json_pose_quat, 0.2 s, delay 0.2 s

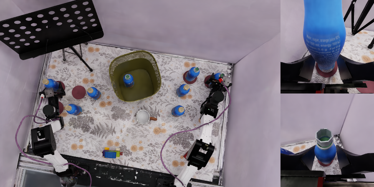R 663 -457 132, 96 -23 -18, -23 -97 1, 68. L 478 486 66, 96 28 -6, 28 -96 0, 62. Camera 300 -60 1547, 14 2 -99, 16 -99 0
{"right": {"position": [0.663, -0.457, 0.132], "rotation": [0.076, 0.763, -0.086, 0.636], "gripper": 0.068}, "left": {"position": [0.478, 0.486, 0.066], "rotation": [0.099, -0.719, -0.105, -0.680], "gripper": 0.062}}

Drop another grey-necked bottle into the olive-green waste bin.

{"right": {"position": [0.665, -0.457, 0.134], "rotation": [0.076, 0.762, -0.085, 0.638], "gripper": 0.020}, "left": {"position": [0.467, 0.482, 0.057], "rotation": [0.093, -0.741, -0.110, -0.656], "gripper": 0.087}}
